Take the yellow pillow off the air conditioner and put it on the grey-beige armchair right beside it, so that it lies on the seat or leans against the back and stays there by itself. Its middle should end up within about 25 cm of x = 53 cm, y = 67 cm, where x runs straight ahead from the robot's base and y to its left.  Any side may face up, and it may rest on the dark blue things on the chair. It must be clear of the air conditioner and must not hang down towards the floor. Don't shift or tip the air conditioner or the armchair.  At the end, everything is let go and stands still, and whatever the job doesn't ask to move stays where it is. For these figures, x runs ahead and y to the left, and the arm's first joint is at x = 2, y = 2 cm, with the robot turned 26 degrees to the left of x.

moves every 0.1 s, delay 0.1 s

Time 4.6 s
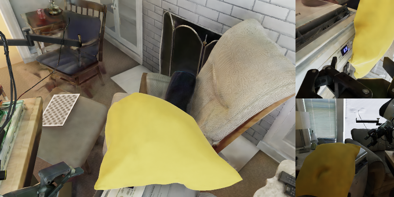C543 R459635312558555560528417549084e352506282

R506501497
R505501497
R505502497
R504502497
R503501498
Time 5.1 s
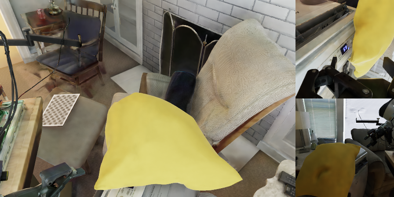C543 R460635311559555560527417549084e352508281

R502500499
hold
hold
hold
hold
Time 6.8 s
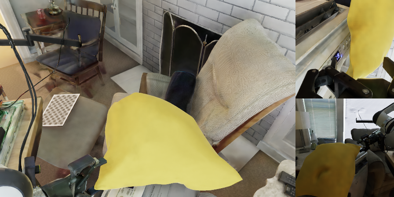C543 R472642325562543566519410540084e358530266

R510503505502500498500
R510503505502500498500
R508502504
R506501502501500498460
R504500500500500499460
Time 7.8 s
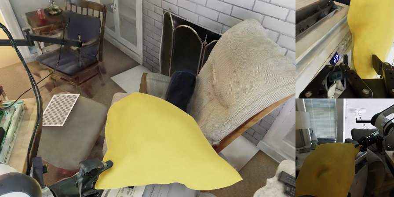C543 R475644326563540566518409538038e359535264

R501498501500500500462
R501498502500500500464
R501498502500500500465
R501498502500500500465
R501498502
R501498502
R501498501
R500498501
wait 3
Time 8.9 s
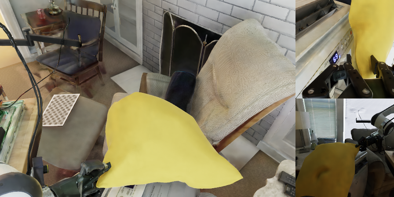C543 R475643327563540566517409538035e359535265

hold
R501487503500498500490
R503474505499496499490
R507454511498492499490
R507439515496489500490
R506431521495486501490
R503431526494483502468
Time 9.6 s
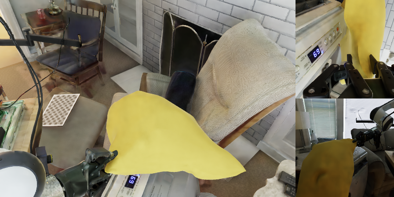C543 R482627331561538570509409541031e360527268

R501437532493482503470
R502441537493481503470e514434544
R497461527495486503471e509453534
R493479515498491503490
R491493503500495503490
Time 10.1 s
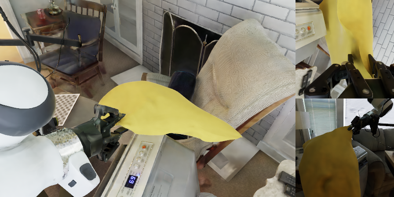C543 R486608344548545575500414551029e364508278

R492496496502498502490
R494494496504498501490
R496493497504498501490
R497494498503498501490
R499496499
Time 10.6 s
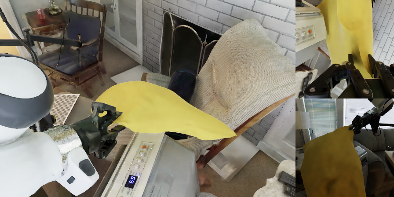C543 R484607343547545576501414550028e364506280

R501497500
R502499501
R502499501
R502500501
R502500501
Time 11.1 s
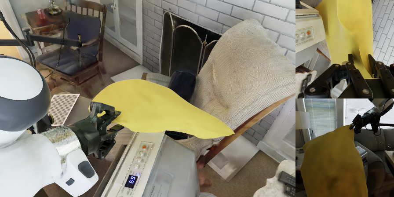C543 R484606342546544577501413549028e364505281

R502500501
hold
hold
hold
hold
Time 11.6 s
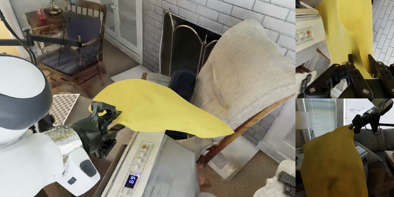C543 R484606344545545578500413550028e366505281

hold
R505495512500497499490
R510489525499493498490
R511488527498493498490
R514486534498491497490
R516486537497490497490
R518487540497489497490
R515490531497492498490
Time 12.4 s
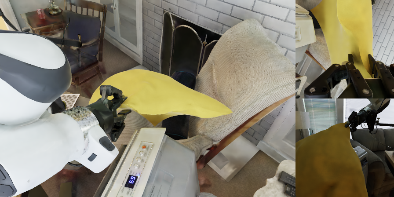C543 R488602356537544582492414551028e372504281

R515492532497492498490
R516494533497491498490
R518494537496491497490
R515496529497493498490
R516499530497493498490
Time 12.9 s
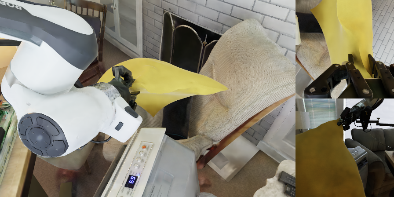C543 R493598371528545585483416551028e384504284

R518502531497492497490
R520503535497492497490
R518503528497494498490
R519504531497493497490
R520505532497493497490e535509508
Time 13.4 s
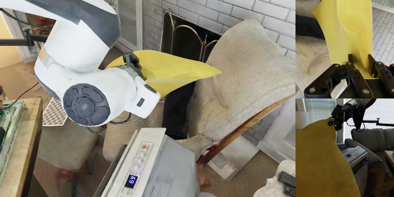C543 R497598386518547586474417550028e397505288

R522506535497492497490
R519505528498495497490
R521505531498495497490
R522506533498494497490
R524508537498493496490
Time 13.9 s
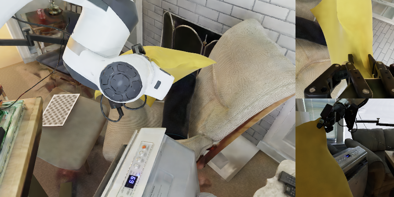C543 R502600399510550586467420550028e409507294

R521507530499495497490
R521507533500494497490
R522508534500494497490
R524510538500493496490
R521508531501494497490
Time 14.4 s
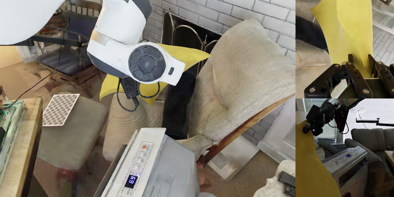C543 R506603411504553585460423550028e419509301

R521509534501494497490
R521511535501493497490
R523513538501492497490e535530518
R521510532501494497490e529527514
R522512534502494497490
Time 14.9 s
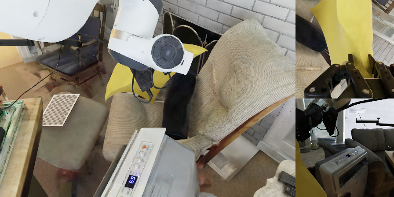C543 R510608424497555584453425547028e430515310

R522514535501493497490
R524516539501492497490
R522513532501494497490
R522514535501494496490
R523516536501494496490
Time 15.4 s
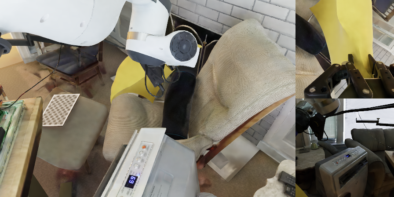C543 R515613437490556582446427543028e438523319

R525518539500493496490
R522515532500494496490
R523517534500494496490
R523518535500493495490
R523517533500494495490e518539528
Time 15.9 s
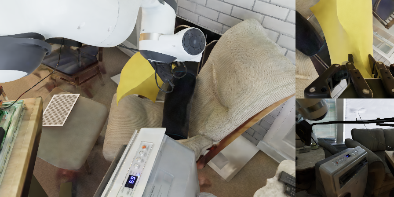C543 R519621450484559579438432539028e445533331

R524519534500494495490e517542529
R523520534501495496490
R520520520503496496490
R517521506504497497490
R513520495505497496490
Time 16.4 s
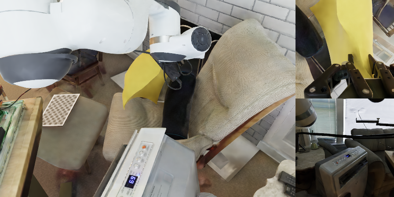C543 R523628457480560577434433535028e449543337

R510520488506497496490e504532487
R507524483504496494490e503530483
R506527480503495492490
R507533473501494490490
R508538469500492488490
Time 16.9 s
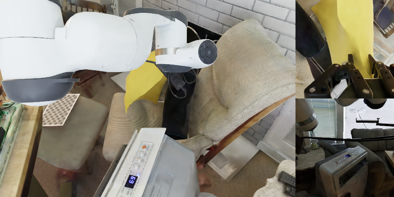C543 R525632450478558579431434530028e450549334

R507537472499493488490
R508540472498493487490
R509544472497492486490
R509543475497492487490e501525495
R512546474497493486490e501527497
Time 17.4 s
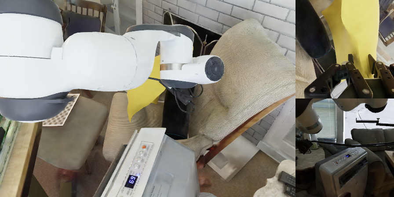C543 R528641435478561576422442524028e449554328

R514549475497493485490
R515546479498494486490
R518547479498495485490
R522547478499495485490
R522541482499496486490
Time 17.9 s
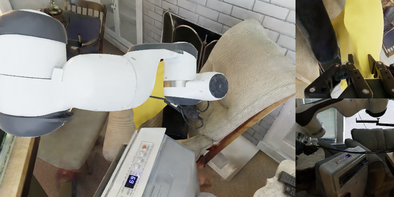C543 R532653425479564574415451518028e449561326

R523537484500497486490
R524532487501498487490
R525528488501500488490
R526524490501501488490
R525519492500501490490
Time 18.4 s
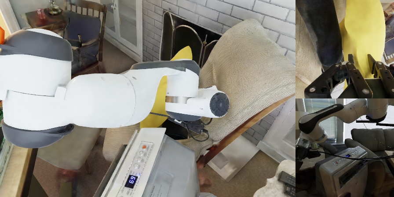C543 R534662420481564575411458514028e449567326

R525515493500502490490
R525513495500502491490
R524512495500502491490e502507514
R524511496500502491490e502506514
R523510496500502491490
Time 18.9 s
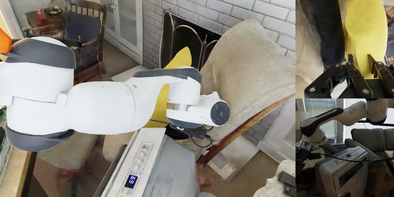C543 R536666417483564575409461512028e449571327

R523509496500503491490
R522506498501503492490
R521505499501503493490
R520504500501504494490
R519503500501504494490
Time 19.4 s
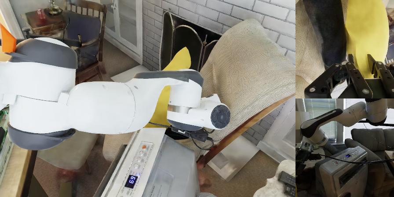C543 R538668416484564575408463511028e449572328

R519502501501504494490
R518501501501503494490
R517501501500504494490
R515501501500504495490
R511501501500503497490
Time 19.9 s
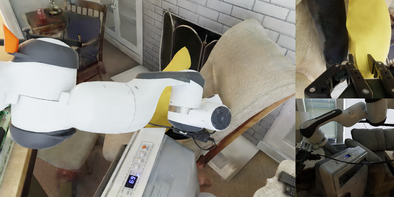C543 R541668416487564576407466513028e449573329

R506501501
R503501501
hold
R499500502
R497500502
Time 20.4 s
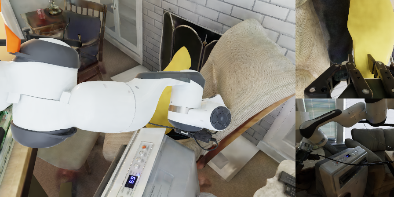C543 R543669416490564576406468515028e449573330

R497500502
R497500502
R497500502
R497500501
R497500501
R497499501
R497499500
R498499500500500501540
R498499500500500501540
R498499500500500501540
R496500500500499500540
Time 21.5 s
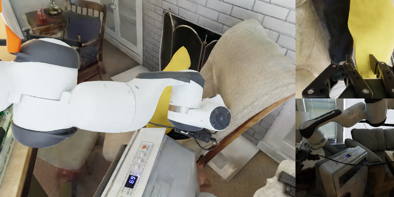C543 R543668417491564576407468515044e449573330

R495501500499498500540
R495501500499498500532
R495501500499498500524
R495501499499498500516
R496501499499498500507
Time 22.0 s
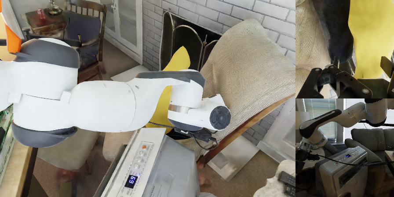C543 R543668417490564576407468515085e449573330

R496501498
R497501498
R497501497
R497500497
R498500497
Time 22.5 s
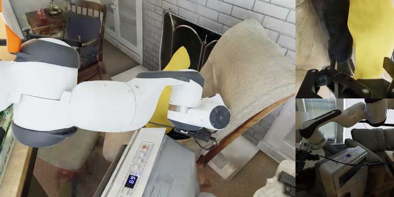C543 R543669417490564576406468515085e449573330

R498499498
R498499498
R498490489
R498481479
R493464466
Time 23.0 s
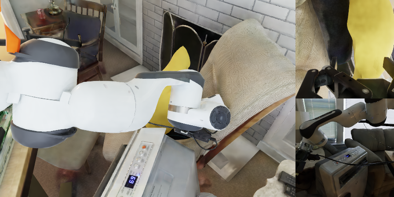C543 R543667414490565576406468515085e448569325

R488449458
R477436462
R467429470
R463436483
R463446492
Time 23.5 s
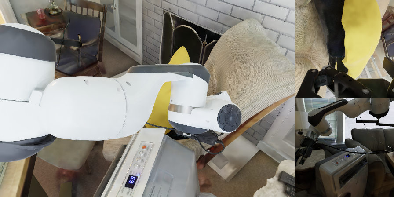C543 R539648400489564576406469513085e445557313

R473466500
R485482505500503501500
R495491507501504500500
R502495509501504500500
R506495508502505500500
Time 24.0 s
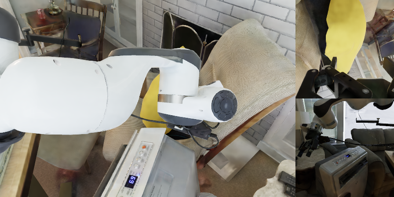C543 R530641398486565574406468511085e441546305

R508494506502505500500
R507494505501504500500
R505495503
R503496503
R502498502
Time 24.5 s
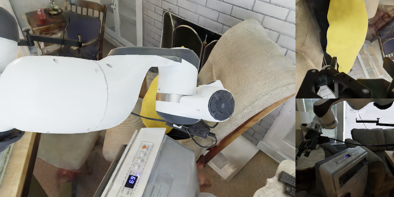C543 R532639400489564576407467515085e441545305

hold
hold
hold
hold
hold
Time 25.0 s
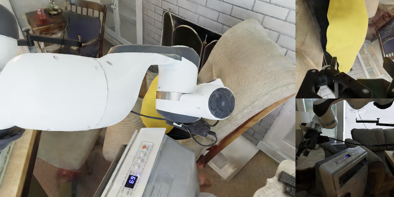C543 R532639400489564576407467514085e441545306

hold
hold
hold
hold
hold
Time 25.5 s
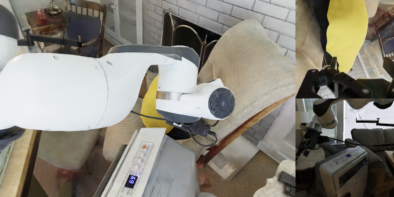C543 R532639400489565576407467515085e441545306

hold
hold
hold
hold
hold
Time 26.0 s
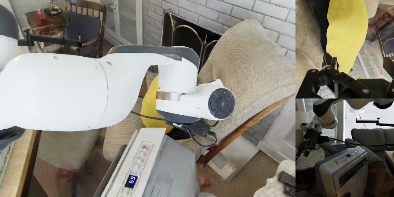C543 R532639400489565576407467515085e441545306

done
